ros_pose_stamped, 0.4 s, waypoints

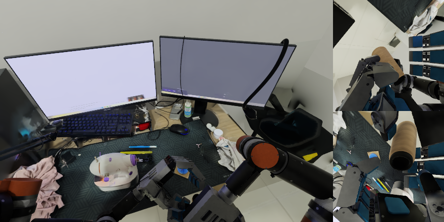R 325 -97 142, 79 12 -61, 28 -94 17, 31, tips -99 -61 139, -103 -117 138, -66 -115 124, -43 -136 124. L 330 -71 191, -45 -71 -54, 85 -52 -2, 51, tips -102 62 138, -107 128 140, -78 140 137, -49 152 132. Base. Camera 128 1 743, 75 1 -66, 0 -100 -1
right_pose: {position: {x: 0.3246, y: -0.0968, z: 0.1416}, orientation: {x: 0.881, y: 0.165, z: 0.444, w: 0.014}}
right_gripper: {position: 0.0312}
right_thumb: {thumb_x: -0.0988, thumb_y: -0.0607, thumb_z: 0.1391}
right_index: {index_x: -0.1033, index_y: -0.1173, index_z: 0.1384}
right_middle: {middle_x: -0.0656, middle_y: -0.1148, middle_z: 0.1236}
right_ring: {ring_x: -0.0433, ring_y: -0.1364, ring_z: 0.1244}
left_pose: {position: {x: 0.3296, y: -0.0714, z: 0.1915}, orientation: {x: 0.764, y: 0.432, z: -0.422, w: 0.228}}
left_gripper: {position: 0.0512}
left_thumb: {thumb_x: -0.1021, thumb_y: 0.0616, thumb_z: 0.1379}
left_index: {index_x: -0.1069, index_y: 0.1276, index_z: 0.1401}
left_middle: {middle_x: -0.0781, middle_y: 0.1405, middle_z: 0.1375}
left_ring: {ring_x: -0.0489, ring_y: 0.1518, ring_z: 0.1321}
base: {forward: 0.0000, left: 0.0000, turn_left: 0.000}

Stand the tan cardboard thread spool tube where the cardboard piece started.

right_pose: {position: {x: 0.3243, y: -0.0967, z: 0.1413}, orientation: {x: 0.880, y: 0.165, z: 0.444, w: 0.014}}
right_gripper: {position: 0.0294}
right_thumb: {thumb_x: -0.0991, thumb_y: -0.0600, thumb_z: 0.1395}
right_index: {index_x: -0.1036, index_y: -0.1176, index_z: 0.1386}
right_middle: {middle_x: -0.0655, middle_y: -0.1148, middle_z: 0.1236}
right_ring: {ring_x: -0.0436, ring_y: -0.1370, ring_z: 0.1248}
left_pose: {position: {x: 0.3380, y: -0.0471, z: 0.2054}, orientation: {x: 0.764, y: 0.432, z: -0.422, w: 0.228}}
left_gripper: {position: 0.0550}
left_thumb: {thumb_x: -0.1023, thumb_y: 0.0617, thumb_z: 0.1379}
left_index: {index_x: -0.1066, index_y: 0.1272, index_z: 0.1400}
left_middle: {middle_x: -0.0778, middle_y: 0.1400, middle_z: 0.1373}
left_ring: {ring_x: -0.0487, ring_y: 0.1513, ring_z: 0.1319}
base: {forward: -0.0001, left: 0.0000, turn_left: 0.000}
